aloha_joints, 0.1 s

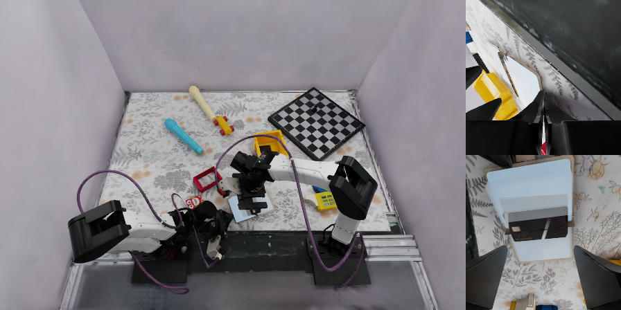R joints 57 102 70 -48 -12 -42, 173 -20 56, -7 26 -96, 98 17 -3, 85. L joints -65 65 4 17 13 102, 111 63 11, 11 -73 -67, -9 66 -74, 0. Camera -195 54 953, 53 0 -85, -1 -100 -1
[-1.126, 1.127, 0.074, 0.297, 0.227, 1.785, 0.00, 0.988, 1.774, 1.221, -0.836, -0.210, -0.730, 0.93]

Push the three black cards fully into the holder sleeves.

[-1.125, 1.132, 0.075, 0.291, 0.230, 1.786, 0.00, 0.962, 1.816, 1.253, -0.862, -0.245, -0.492, 0.88]
